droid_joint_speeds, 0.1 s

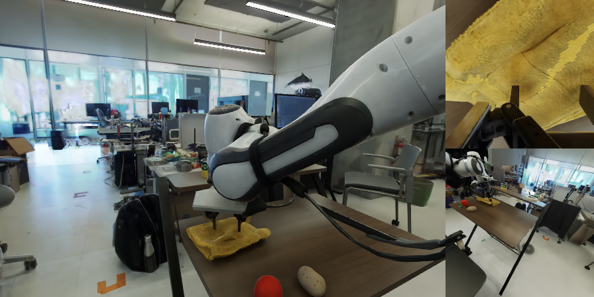R joints 25 88 -9 -32 -11 130 63, 788 265 31, 27 -17 -95, 52 86 0, 64. Camera 262 514 355, 90 -40 -17, -40 -92 2

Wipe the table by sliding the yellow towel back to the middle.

[0.00, 0.04, -0.02, 0.09, 0.03, -0.05, -0.02, 0.30]
